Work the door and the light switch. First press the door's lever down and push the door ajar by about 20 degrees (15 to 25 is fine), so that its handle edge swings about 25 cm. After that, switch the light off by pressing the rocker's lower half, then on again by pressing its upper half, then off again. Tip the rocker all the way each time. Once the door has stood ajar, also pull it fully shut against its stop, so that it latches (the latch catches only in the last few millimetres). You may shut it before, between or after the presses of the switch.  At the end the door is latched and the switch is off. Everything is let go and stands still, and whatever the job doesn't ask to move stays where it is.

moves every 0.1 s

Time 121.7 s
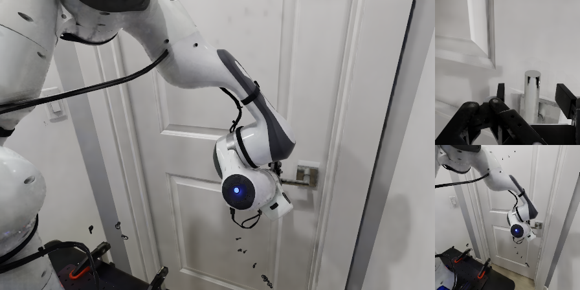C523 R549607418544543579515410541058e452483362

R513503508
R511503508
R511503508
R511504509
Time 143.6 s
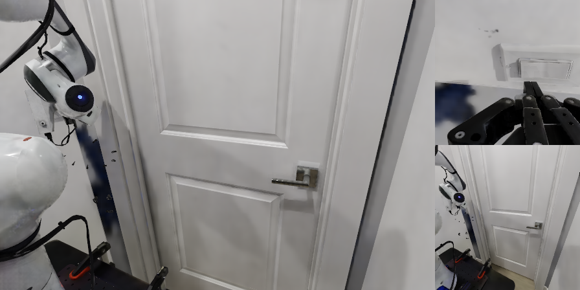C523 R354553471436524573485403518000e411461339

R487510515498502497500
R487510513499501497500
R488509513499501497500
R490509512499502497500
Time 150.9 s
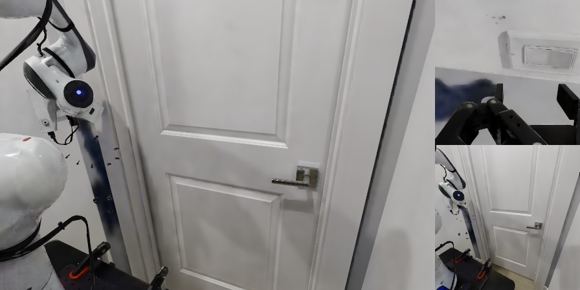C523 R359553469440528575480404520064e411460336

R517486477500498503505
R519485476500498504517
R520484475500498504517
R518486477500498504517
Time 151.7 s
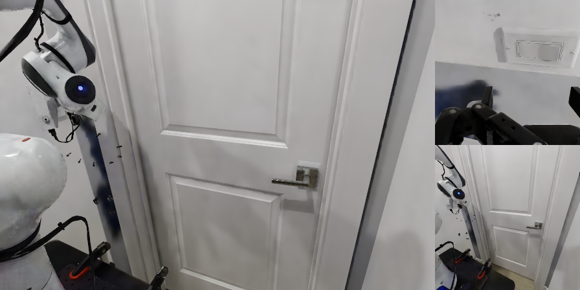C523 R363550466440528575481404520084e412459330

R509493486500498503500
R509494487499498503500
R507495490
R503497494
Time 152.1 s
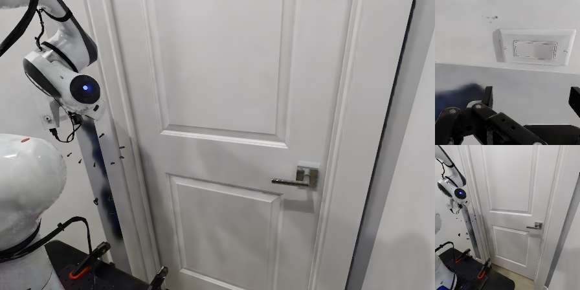C523 R365548463438526574483404520084e413458327

R500499497
hold
R498502502
R498502503
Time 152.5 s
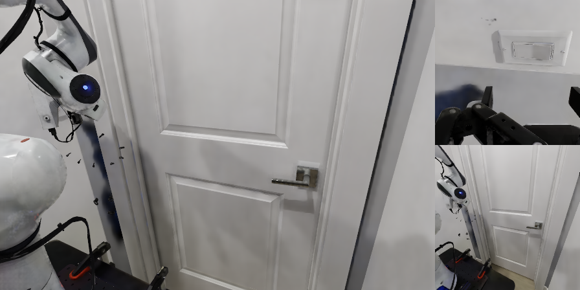C523 R366548461437526573483403520084e413458325

R499502503
R499502503
R499502503
R499502503
R499502503
R499502503
R499501503
R499501503
R499500502
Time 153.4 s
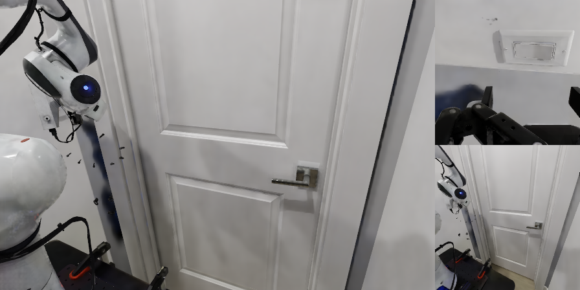C523 R365548462437526573483404520084e413458326

hold
hold
hold
hold
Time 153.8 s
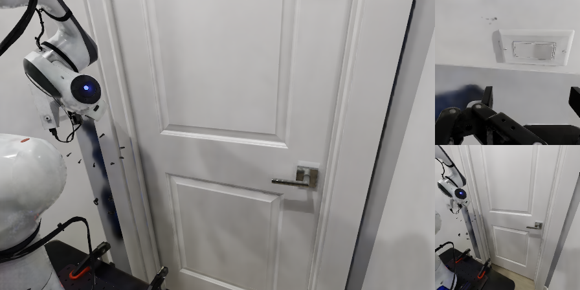C523 R365548462437526573483404520084e413458326

hold
hold
hold
hold
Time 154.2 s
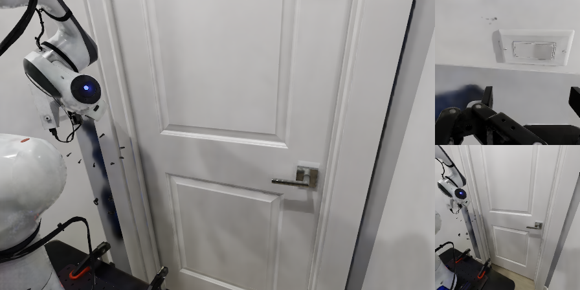C523 R365548462437526573483404520084e413458326

hold
hold
hold
hold
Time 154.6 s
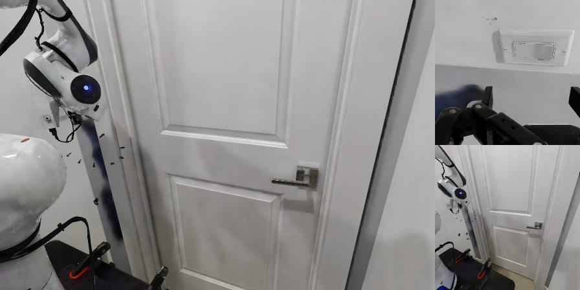C523 R365548462437526573483404520084e413458326

done
